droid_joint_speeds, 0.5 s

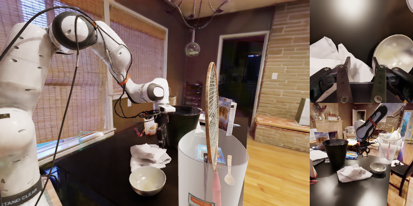R joints -2 19 -5 -116 -15 127 63, 554 -113 155, -15 -19 -97, -84 -49 23, 45. Camera -6 -596 531, 71 68 -20, 70 -72 2

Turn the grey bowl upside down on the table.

[-0.04, 0.11, -0.04, -0.03, 0.08, -0.01, 0.15, 0.49]
